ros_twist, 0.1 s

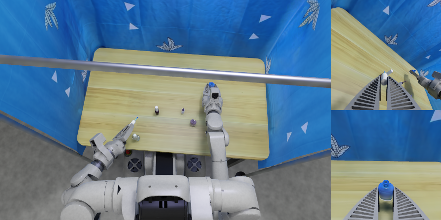R 567 -254 62, 85 -10 -52, -9 -99 4, 32. L 313 162 160, 79 -44 -43, -3 -73 69, 14. Camera -5 -8 1299, 33 0 -94, 0 -100 0

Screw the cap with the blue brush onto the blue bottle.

right_twist: {linear: {x: -0.072, y: 0.197, z: 0.167}, angular: {x: -0.78, y: -0.04, z: 0.96}}
right_gripper: {position: 0.000}
left_twist: {linear: {x: -0.010, y: -0.007, z: -0.023}, angular: {x: -0.08, y: 0.05, z: -0.02}}
left_gripper: {position: 0.000}
